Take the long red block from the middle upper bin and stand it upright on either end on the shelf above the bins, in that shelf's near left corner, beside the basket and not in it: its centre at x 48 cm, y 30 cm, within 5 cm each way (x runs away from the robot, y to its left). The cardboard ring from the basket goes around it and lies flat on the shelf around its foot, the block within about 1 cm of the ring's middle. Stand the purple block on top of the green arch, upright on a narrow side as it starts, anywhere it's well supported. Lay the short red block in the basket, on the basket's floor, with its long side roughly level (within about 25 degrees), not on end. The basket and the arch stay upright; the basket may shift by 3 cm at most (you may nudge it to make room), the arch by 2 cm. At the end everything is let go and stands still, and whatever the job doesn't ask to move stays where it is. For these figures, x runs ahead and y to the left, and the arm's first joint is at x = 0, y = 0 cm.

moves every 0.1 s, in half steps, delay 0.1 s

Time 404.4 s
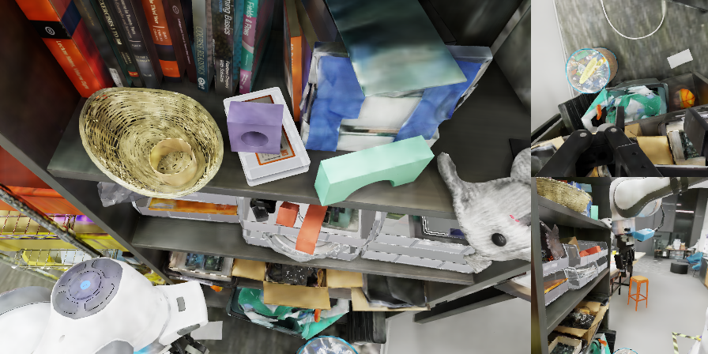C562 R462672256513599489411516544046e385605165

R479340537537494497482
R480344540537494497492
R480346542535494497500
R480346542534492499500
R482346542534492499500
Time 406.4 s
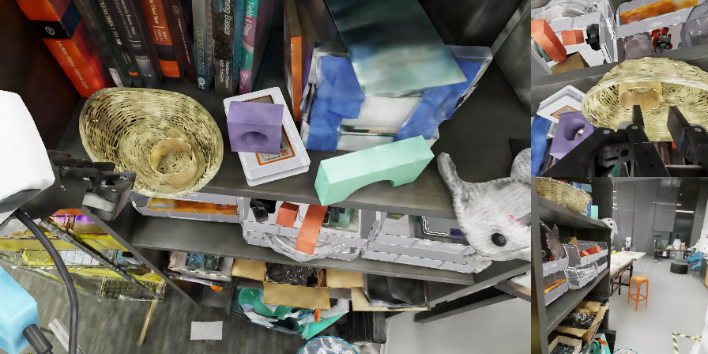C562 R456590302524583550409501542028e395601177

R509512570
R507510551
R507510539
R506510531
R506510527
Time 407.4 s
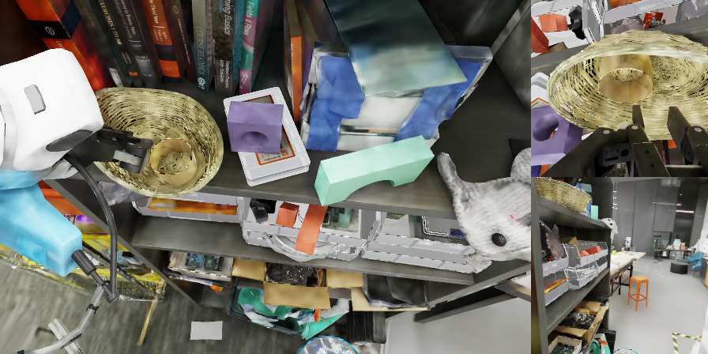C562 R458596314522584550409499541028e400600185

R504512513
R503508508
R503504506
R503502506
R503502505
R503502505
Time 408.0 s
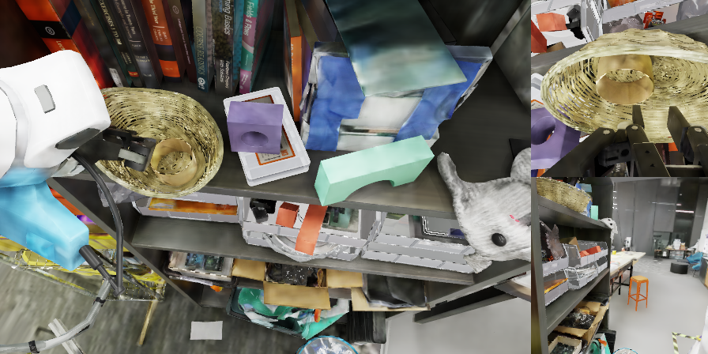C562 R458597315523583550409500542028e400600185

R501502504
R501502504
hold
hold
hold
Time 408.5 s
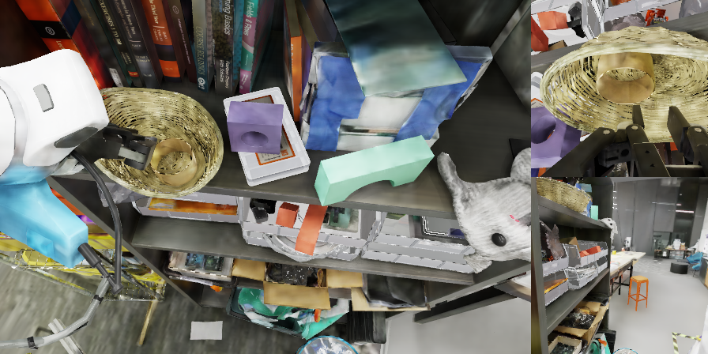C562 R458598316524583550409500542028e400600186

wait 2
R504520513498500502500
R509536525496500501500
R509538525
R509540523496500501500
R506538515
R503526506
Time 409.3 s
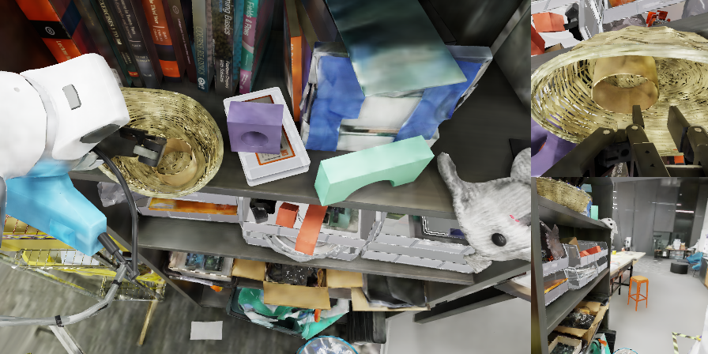C562 R460605320523585548409500542028e401600188

R500526502
R498524500
R498524498
R497516495
R497514492
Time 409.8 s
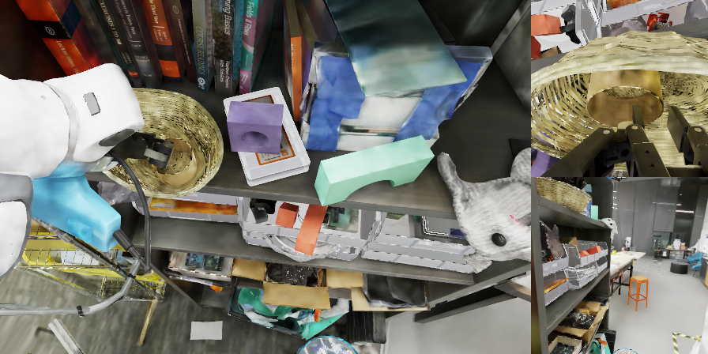C562 R460609322523585548409500542028e401600188

R497514492
R497516490
R495518489
R495514489
R494508487
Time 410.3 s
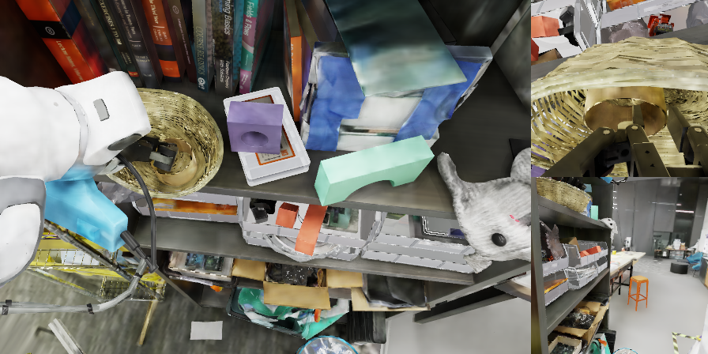C562 R461612322523585548409500542028e401600188

R494502487
R494498487
R494498487
R496498487500500500472
R495498489500500500472
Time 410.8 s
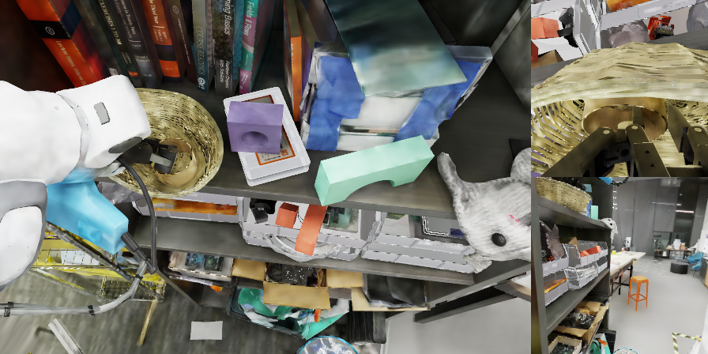C562 R460612322523585548409501542021e400600187

R497500492500500500474
R499500496500500500484
R500502498500500502492
R502502500500500502493
R502502500500500502493
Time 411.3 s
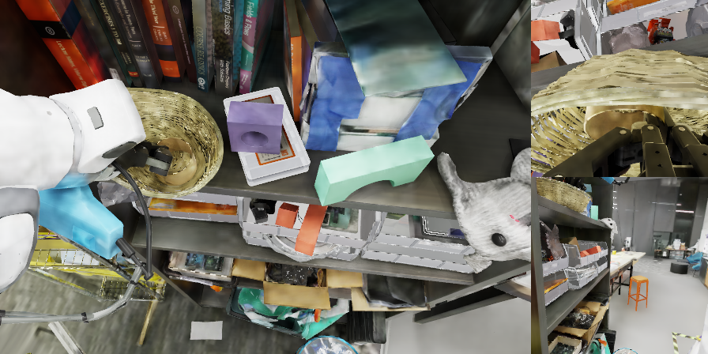C562 R460612321523585548409500542007e400600186

hold
hold
hold
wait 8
R499456492500488498493
R498412482502478498493
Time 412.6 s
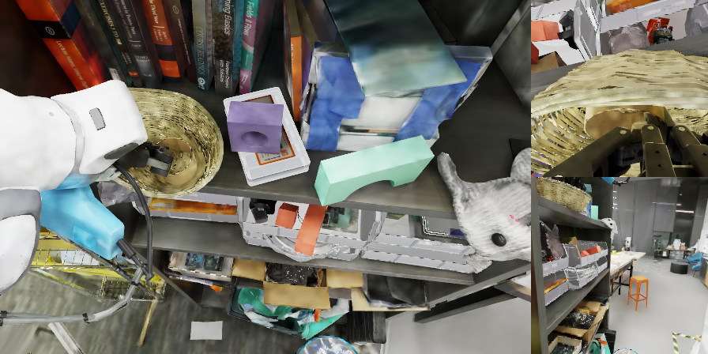C562 R460612320522585548409500542007e400600186

R492372473505468497493
R484348472506462497493
R459384478505454497493
R435426487502448498493
R420466495498446498493
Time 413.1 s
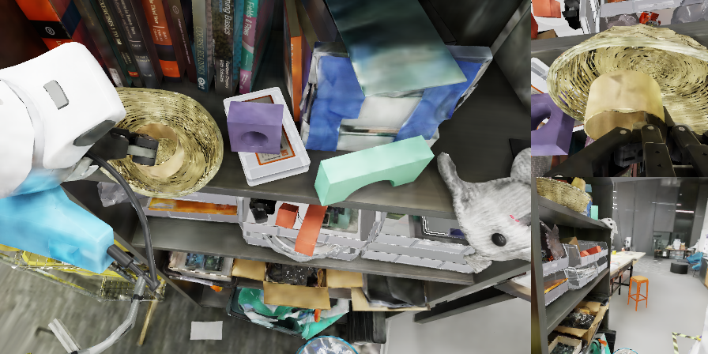C562 R456592313511583554402500521007e401599185

R412486496498444498493
R409492490498444498493
R406490481498444498493
R406488475500444498493
R405488473500444498493
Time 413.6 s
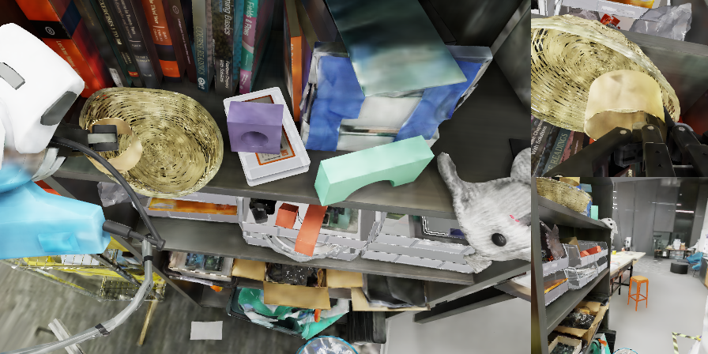C562 R440593312493584553401499487007e402599184

R405490473500444498493
R407494473500444498493
R423520488500456498493
R439544502500468498493
R455554508500478498493
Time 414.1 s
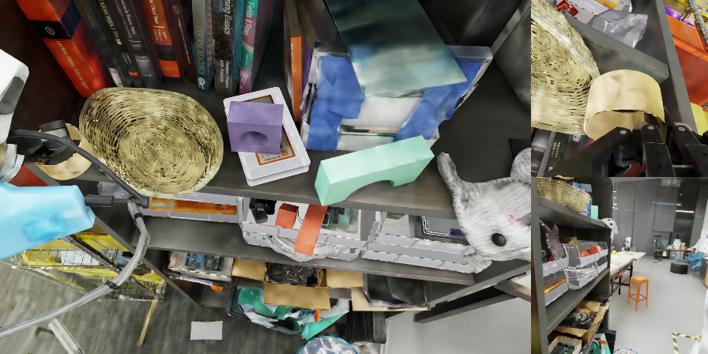C562 R425596309477585547410499457007e402600181

R466566516500486498493
R475570523503492496493
R478582531501494496493
R481580534
R488580547
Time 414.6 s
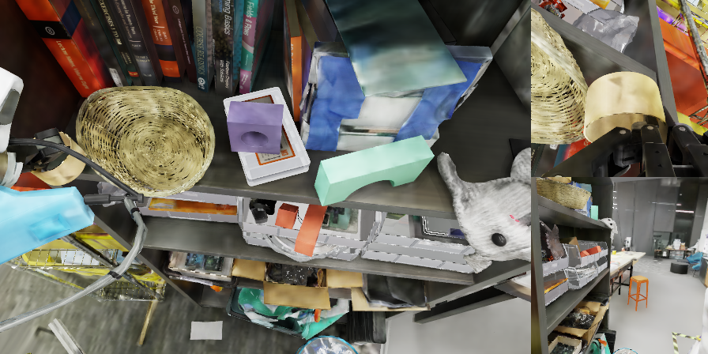C562 R421600308476585547411501454009e401600178

R494578558
R501576567
R505574565
R509572570
R512572572
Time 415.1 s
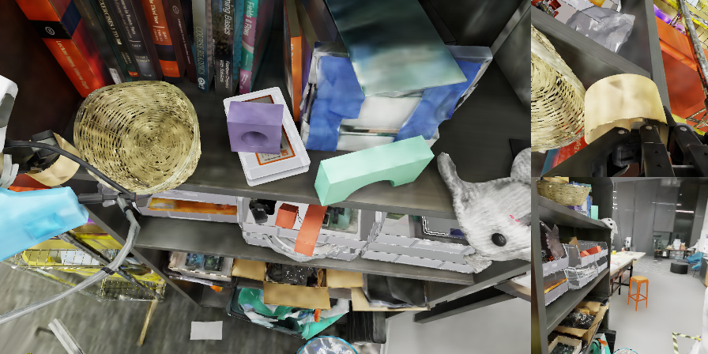C562 R419602310476585547412501453010e400600178

R516572573
R521570571
R526566560
R517542537
R506512515
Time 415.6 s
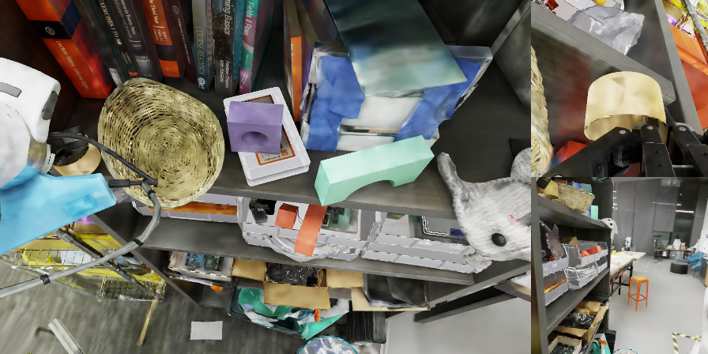C562 R421613319474586544412498453008e402600183

R499498504505498495492
R500498502505498497492
hold
R500498502505500497514
R500498502505500497509
R498498502503500496509
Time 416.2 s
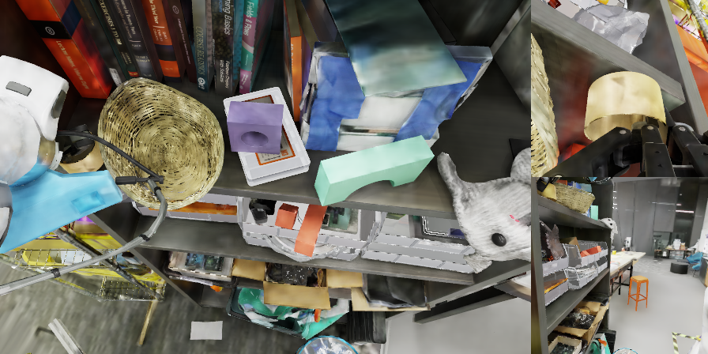C562 R421613319475586545412498453016e402599183

R496498499
R496496497
R498496498
hold
hold
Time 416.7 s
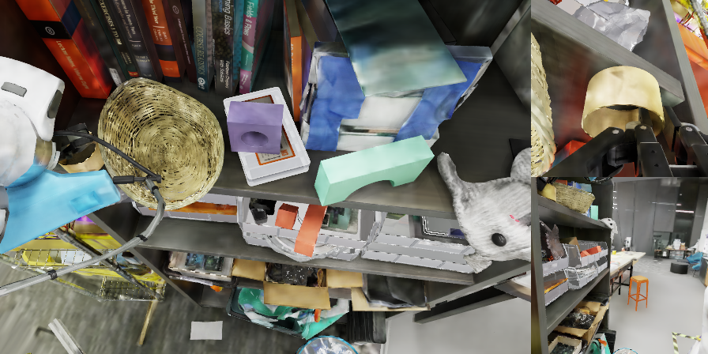C562 R420613319475585546412500453017e402599183

hold
hold
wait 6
R500480500
R500460498
R502442484
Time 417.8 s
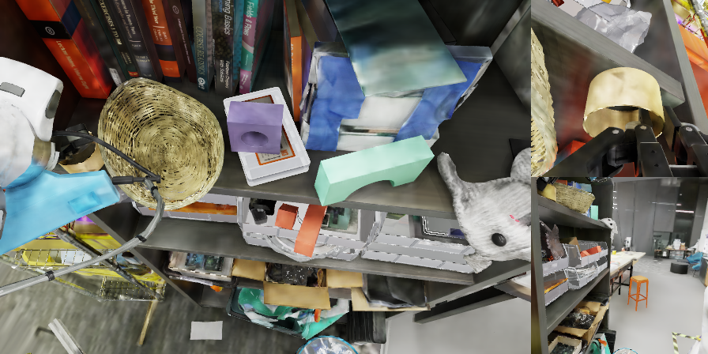C562 R421611319476585546412501453017e402600182

R504432472
R511444447
R516460425
R521474408
R513484419
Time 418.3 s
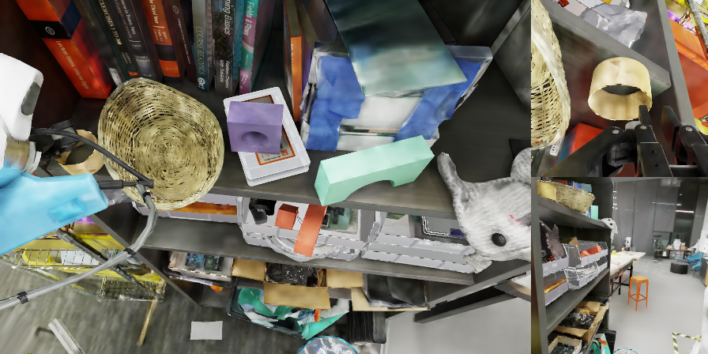C562 R424602311476585547411500454017e402600180

R523502418503492496540
R533520418507486493540
R544532413511484491540
R534528430509486491533
R536536442515484490524
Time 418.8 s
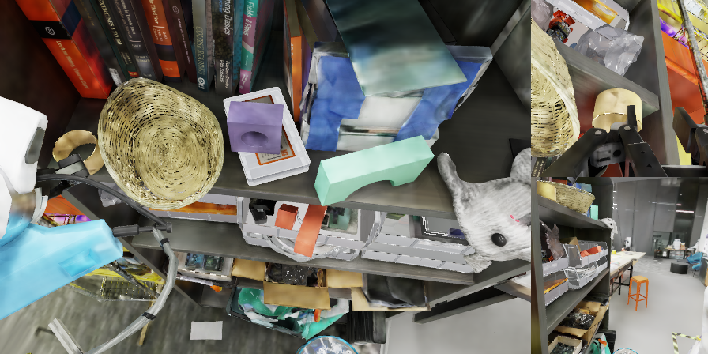C562 R432603297476584549414505450052e400602169

R542546455522480487515
R554558459526478485505
R559562455528476484500
R557562455528476484500
R550558456530474486500
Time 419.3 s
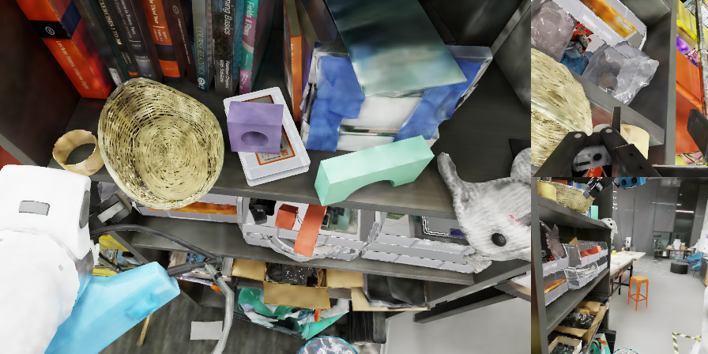C562 R444613291479580556420519443061e399604159

R548554458532474486500
R546552460532472488500
R544548462534472488500
R547544468534472488500
R550542474534472486500
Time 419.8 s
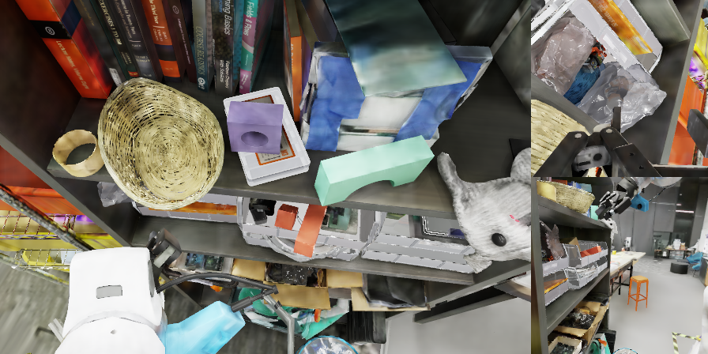C562 R459626282477572566433538436061e400608150

R549538478534474486500
R554534485534474486500
R558532490536474487500
R560528492536474487500
R565524499534474486500
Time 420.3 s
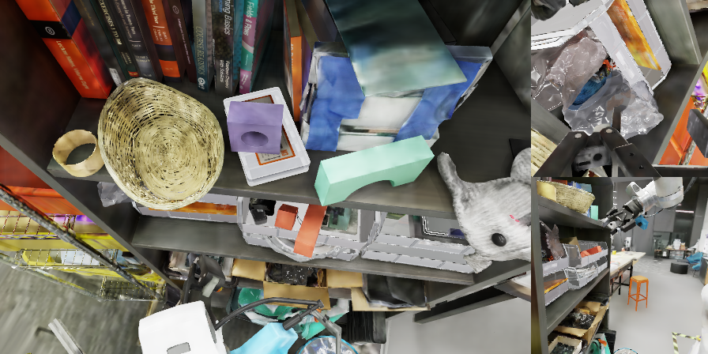C562 R471636279473563573446553435061e406610146

R570520505534474486500
R577518512534476486500
R556506516526482489500
R562500521526484487500
R571496524526482485500
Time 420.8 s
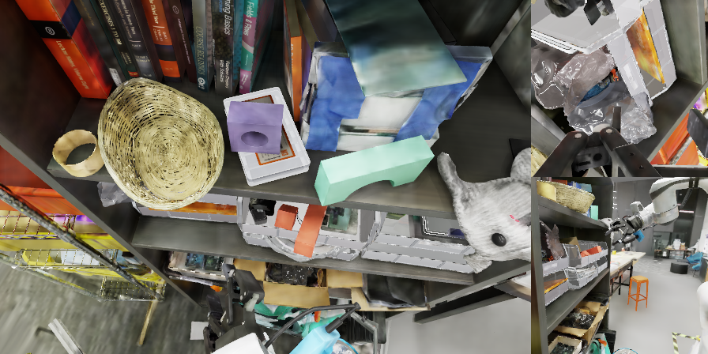C562 R482644279467553578458566437061e418611146

R587500526528480484500
R576496522524484487500
R577496525524484487500
R579492525526482487500e590518524
R588494524528478486500e609536517
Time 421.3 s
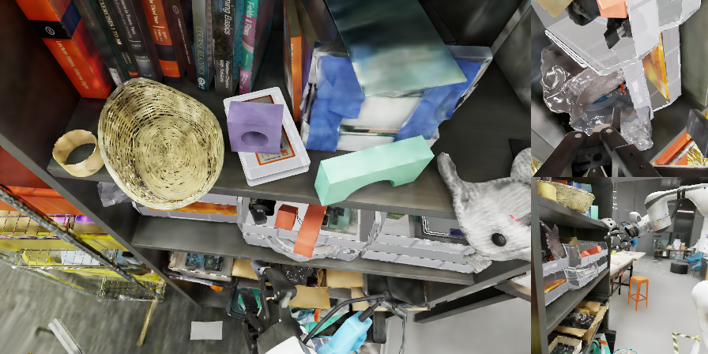C562 R496650282464546581469576443061e430612150

R572488518526482489500
R573490514526480487500
R576488508528478486500e615578487
R584488505530476484500e625598485
R572482504530478490500
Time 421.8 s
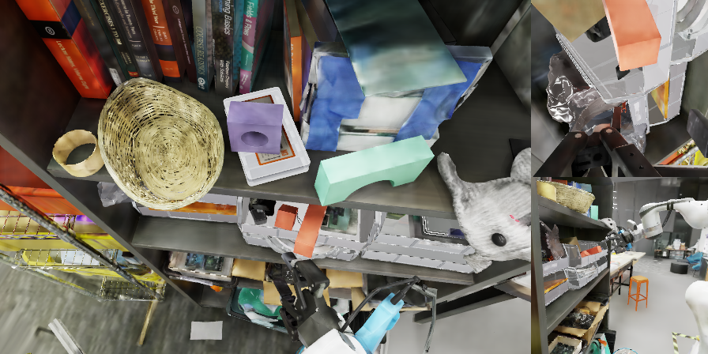C562 R510656287459542581482584448061e447619154

R566480503531480494500
R563480498529482494500e595606485
R559476496525484493500e585604485
R553470493523486495500
R548470490522488499500
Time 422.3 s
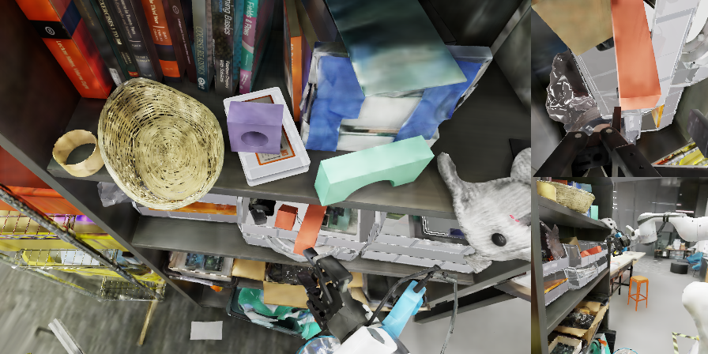C562 R519660291454535581491590456061e463633153

R544470488518490498500e553584493
R540470487517492496500e547580492
R536468487516492498500
R534464486516494500500
R535462483514494500500e537574497
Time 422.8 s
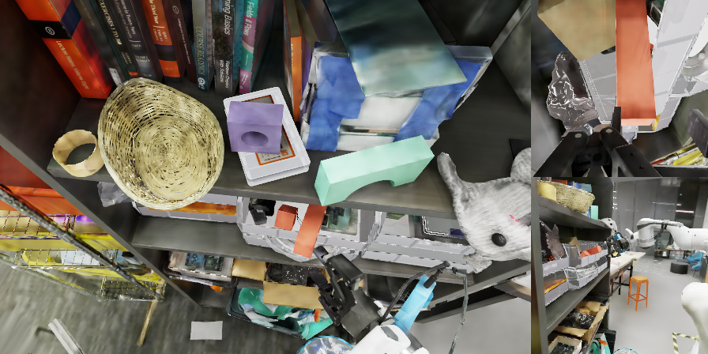C562 R523662292451531581494592461061e471644153

R531462482512496500500e533572494
R527458481512496502500
R523458479512498504500
R519460476510498503500
R518460474508498501500
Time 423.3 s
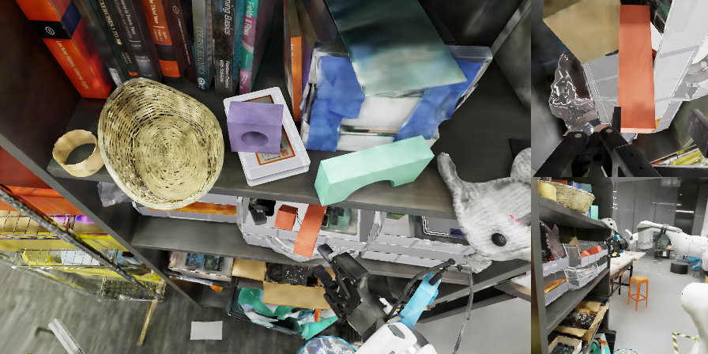C562 R525662293449529581495593463061e475652153

R516460474506498499500
R515466478
R510480485
R503492492
hold
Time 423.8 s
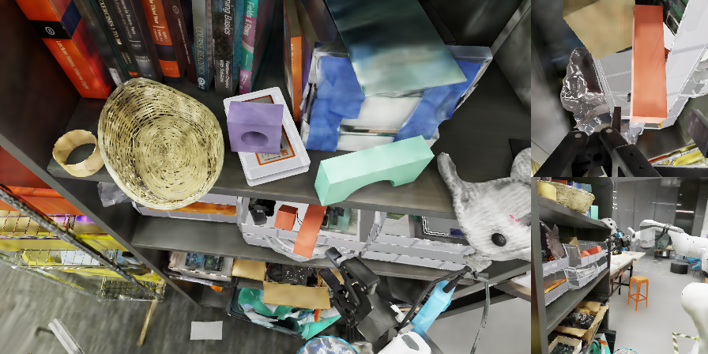C562 R527657290449527582496594466061e475653153

R496504499
R496504501
R498502502
R498502502
R498502502
R498502502
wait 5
R485506518
R476510531498502500500
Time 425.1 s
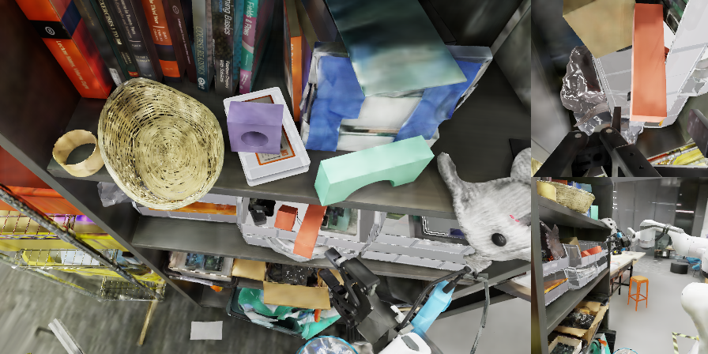C562 R526657290448527581496594466061e476654153

R471512538496502499500e510524503
R472512541e514534504
R477506539
R483502534
R488502527
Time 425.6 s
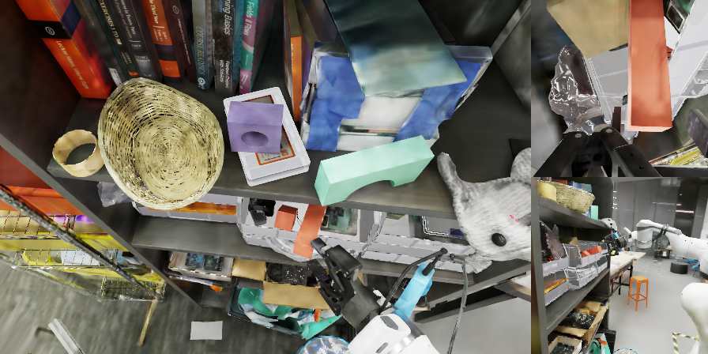C562 R521660296448531580498593462061e477656154

R493500519e516544502
R496500518e516546502
R493498519
R493498521505502505500
R493500523503502505500
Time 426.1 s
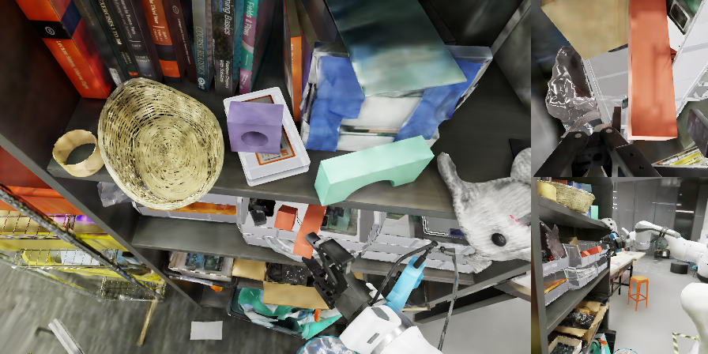C562 R519661299448531580498593462061e478660154

R495498520
R498496516e507522505
R501496510e508520503
R503494508
R503494506506502503460
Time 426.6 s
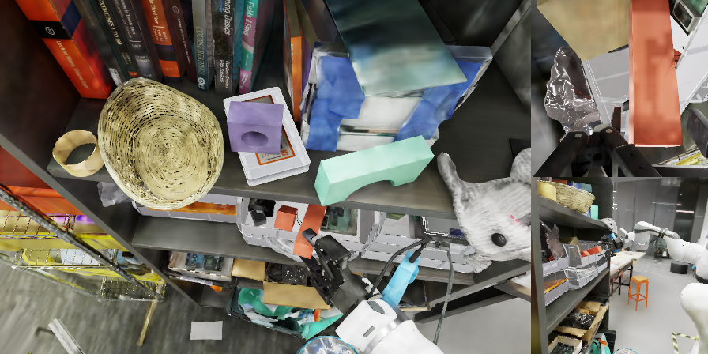C562 R518661300449532580498592462061e479661155

R501496506504502503460
R501496506504502503460
R499498506502502502460
R499498504502500500461
R500498502500500500469
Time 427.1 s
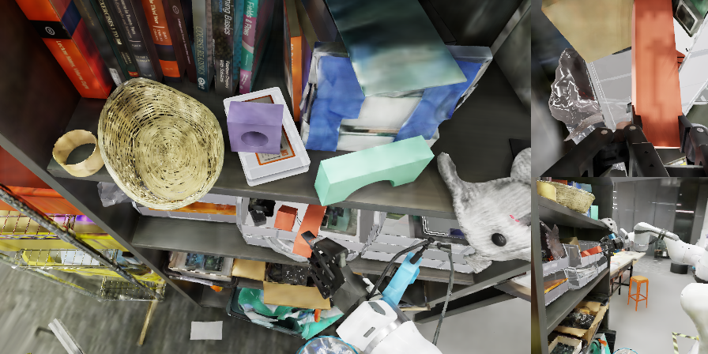C562 R519661301449529581496593463031e479663155

R500498502500500500469
R500498502500500500469
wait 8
R496480487
R490458472
R481448447
R472450424
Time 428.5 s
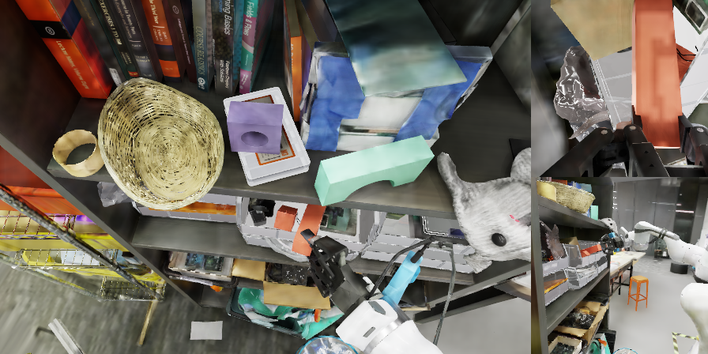C562 R518656300449528582496594465031e478663153

R465462404
R465480415
R459480414495496503490
R453476417495496505490
R447470412495496505490
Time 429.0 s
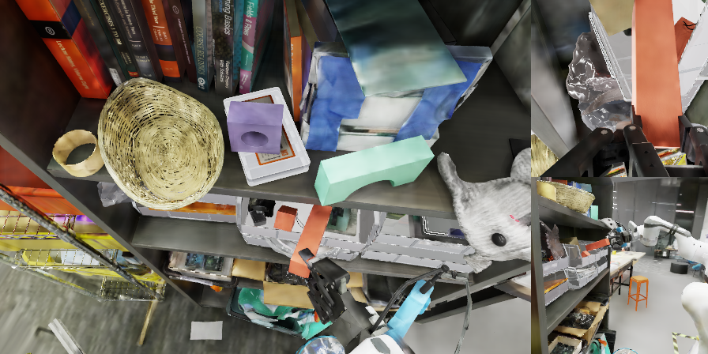C562 R515648287451529582496593465031e473661144

R453476427495496505490
R436456439490506515490
R416438450485514524490
R399422472480522530490
R396422490473528533490
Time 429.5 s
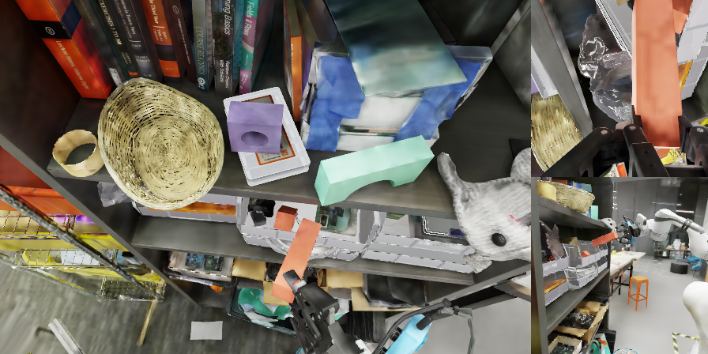C562 R504635276453527584486592462031e464657135

R396430506467532534490
R401438519465536536490
R408442524463536537490
R412444524463538537490
R418446523463538537490
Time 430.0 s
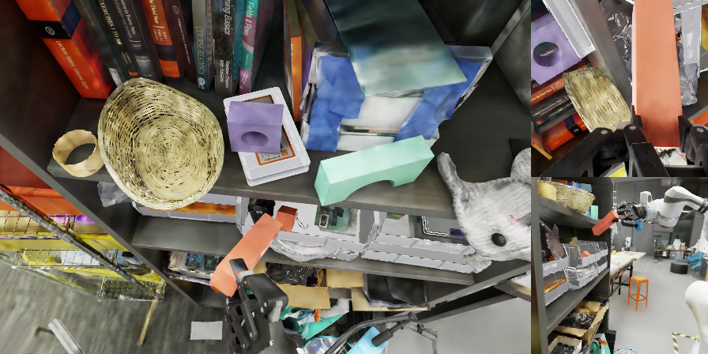C562 R484614278462531587459579455031e451644129

R422446524465540538490
R424446526465540538490
R426446528465540538490
R429444531465538538490
R433442531464538540490
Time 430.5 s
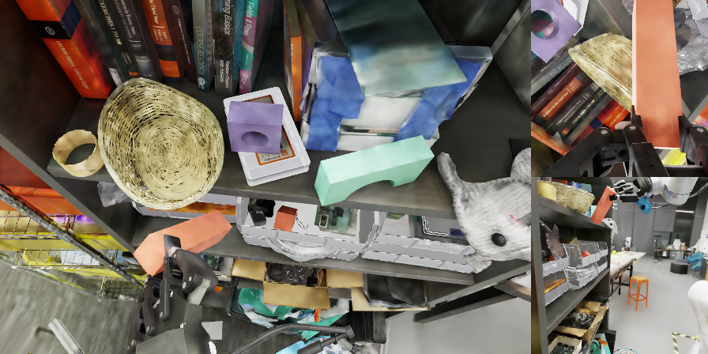C562 R465597280474539588433559455031e434629130

R435436532464538540490
R435434532464538540490
R435432532464538540490
R435432532464538540490
R437430534464536540490
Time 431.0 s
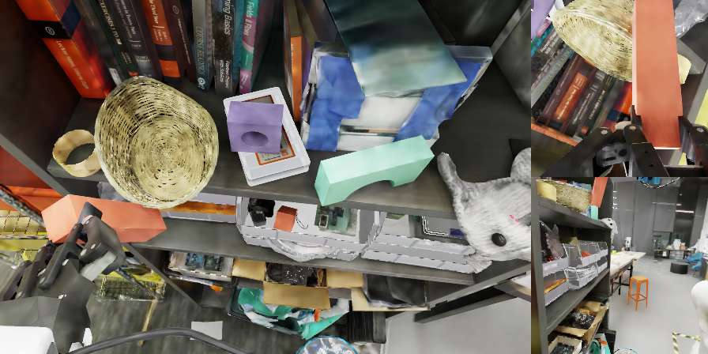C562 R446578283485549586411531467031e419616138

R437428534464536540490
R439428550464536540490
R439430564466534540490
R458452587472526530490
R476474606477520523490
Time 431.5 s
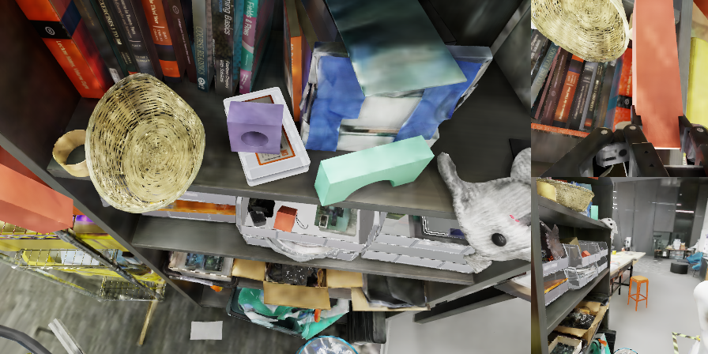C562 R430563290489558581402507482031e411607152

R494492604480514515490
R506506608485508510490
R510512608487504508490
R509516594489502507490
R509522598491502505490
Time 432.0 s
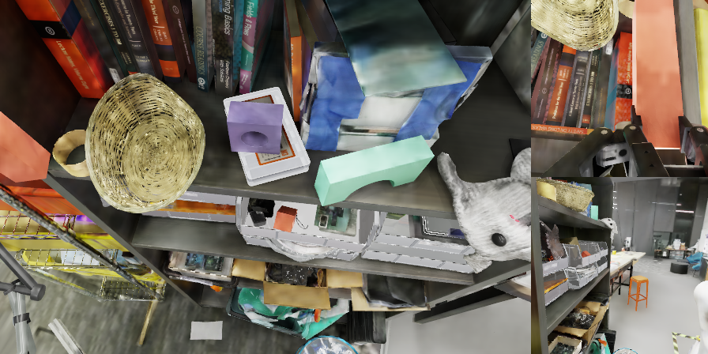C562 R427561307490561579401503485031e410602168

R507526596491502505490
R507526586493502505490
R508536572495500505490
R511544554495500505490
R513550540495500505490
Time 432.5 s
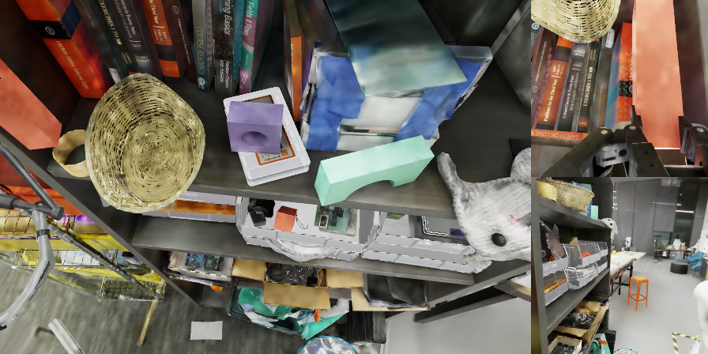C562 R426564317491562578401503486031e410600176

R512546528495500505490
R511548522495500505490
R511548520495500505490
R510550517495500505490
R510550515495498505490
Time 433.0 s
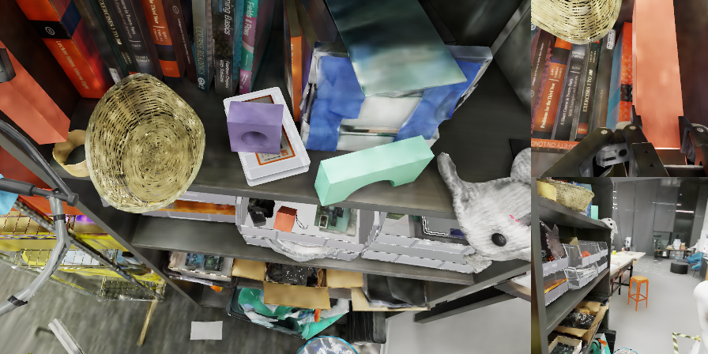C562 R426567321491562578401503487031e410600177

R510550514495498505490
R511550512495498505490e493500493
R511546510495498503490e491500495
R513542506
R518536504
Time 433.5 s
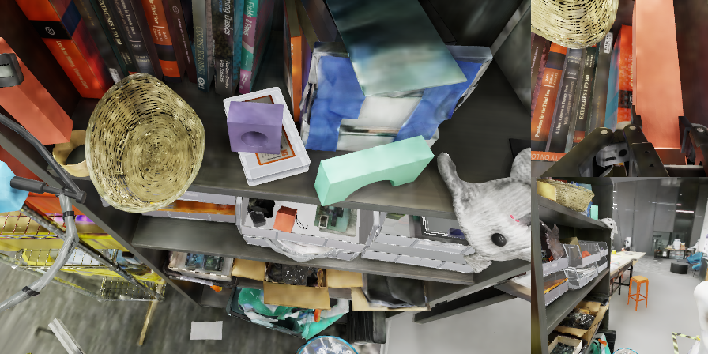C562 R425570322490562578401502486031e409600176

R520534503
R520532503
R520532503
R518528502
R512518502
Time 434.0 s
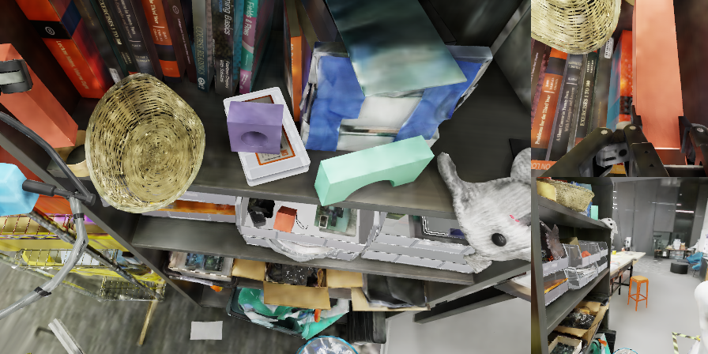C562 R428573322490563577401501486031e409600176

R504508501
hold
hold
hold
hold
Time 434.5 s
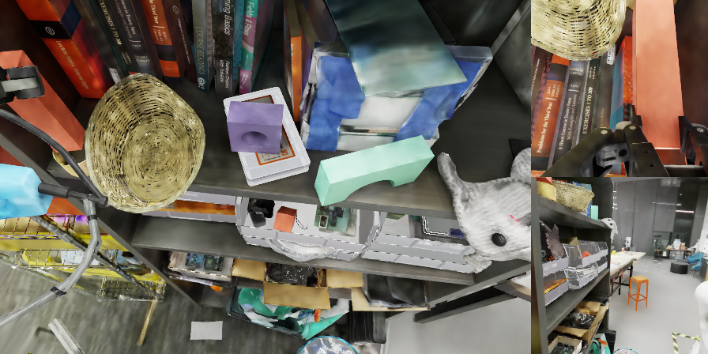C562 R428574322489563577401501486031e408600176

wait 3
R500506500
R500512498
R500514498
R498518498
R499520496
R499518496
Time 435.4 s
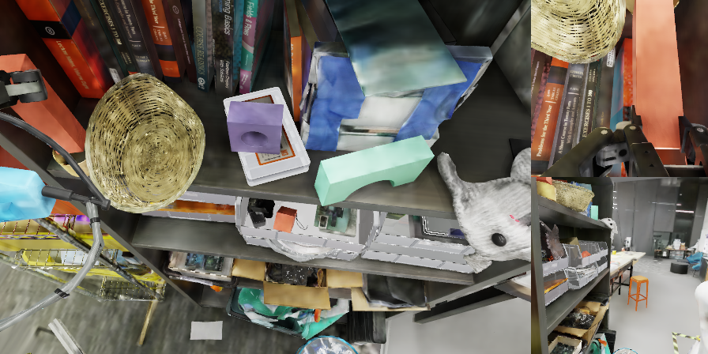C562 R428576322489563577401500486031e408600175

R499518496
R499520496
R501518496
R501520496
R501520496
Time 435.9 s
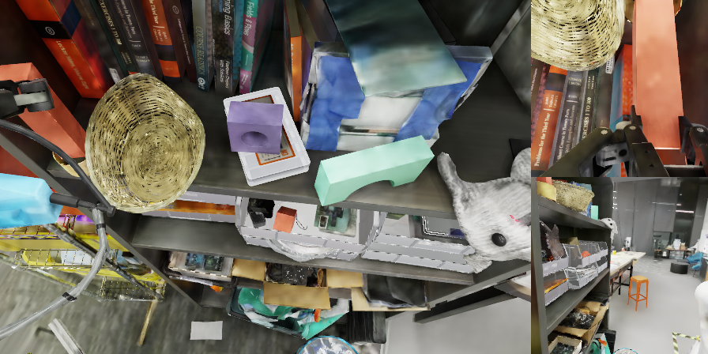C562 R428579322489563577401500486031e408600173

R499518496
R498518498
R498518498
R500518498
R501518496
